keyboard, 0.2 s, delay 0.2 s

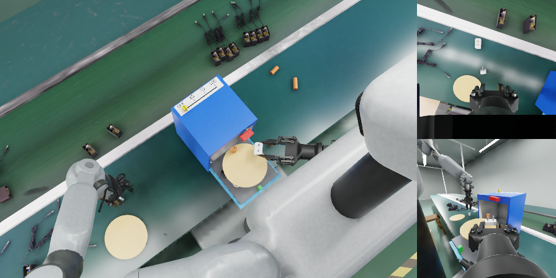R 184 1063 282, -96 23 12, 13 0 99, 42. L -260 1149 138, 13 99 -3, 60 -5 80, 43. Camera 1242, 1 96 28, 100 -1 0

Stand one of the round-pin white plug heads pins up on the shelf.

R> a5 f4 s3 j1 x11 L> a8 f2 s1 q1
